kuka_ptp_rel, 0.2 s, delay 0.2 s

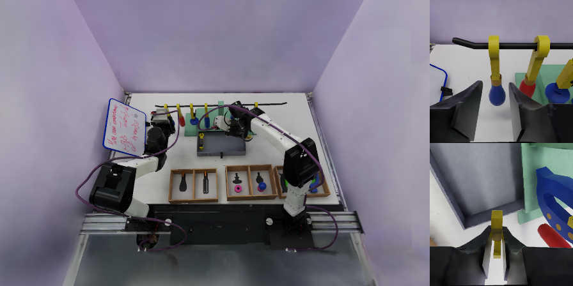R joints 31 108 91 -50 0 -50, 383 -106 121, 34 20 -92, 93 -19 31, 12. L joints -14 87 34 53 -15 0, 436 238 190, 100 0 0, 0 -100 0, 36. Camera -165 7 950, 52 1 -86, 0 -100 -1

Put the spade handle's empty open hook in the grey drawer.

R: PTP_REL {A1 0.65, A2 3.73, A3 -0.25, A4 1.81, A5 0.03, A6 -0.97}
R: GRIP(0.0)
L: GRIP(36.3)
